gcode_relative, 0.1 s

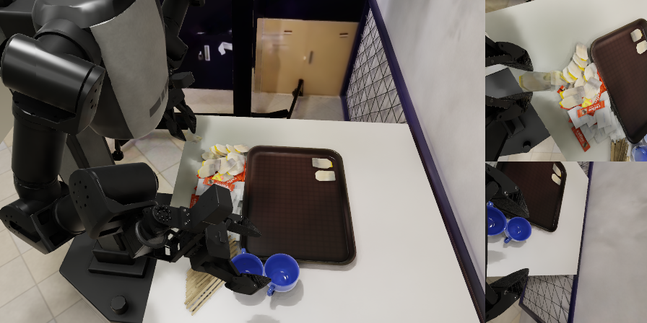R 372 -339 234, 77 22 -60, 27 -96 0, 92. L 91 150 73, 39 -21 -90, -46 -89 1, 40. Camera 360 -681 886, -7 67 -74, 99 11 0

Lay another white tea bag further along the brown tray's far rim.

T2 G91 G1 X0.5 Y-0.2 Z0.3 A0.0 B0.0 C0.0 S29.7
